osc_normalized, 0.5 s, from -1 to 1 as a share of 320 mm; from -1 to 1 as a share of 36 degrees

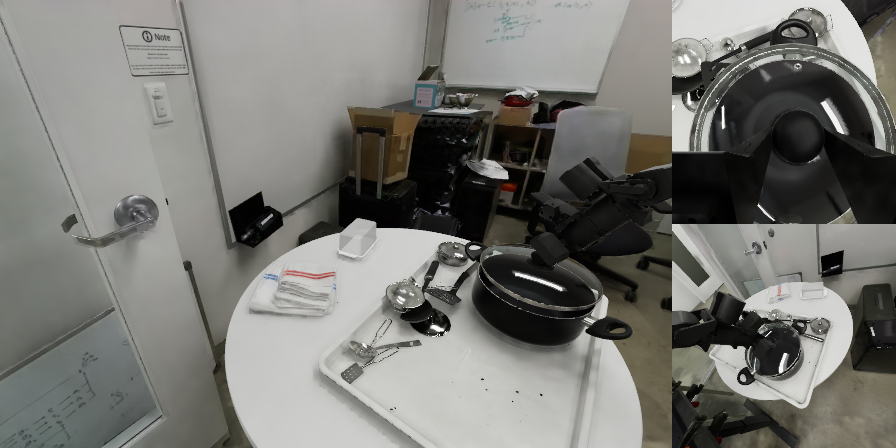R 528 -153 182, 48 -14 -87, -28 -96 0, 41. Camera 438 609 588, 61 -64 -47, -72 -69 0

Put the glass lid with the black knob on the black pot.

[0.001, -0.001, -0.024, 0.000, 0.000, 0.000, 0.31]
